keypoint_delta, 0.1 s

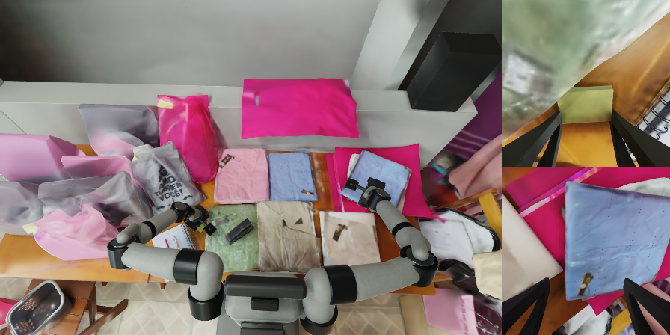R 500 1094 534, 20 90 38, 42 -43 80, 79. L -249 1233 457, 0 100 0, -66 0 -75, 49. Camera 1246, -1 85 53, 100 1 0

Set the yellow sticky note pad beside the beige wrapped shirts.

R500500500498502497502498504 L490487499527499530473500468
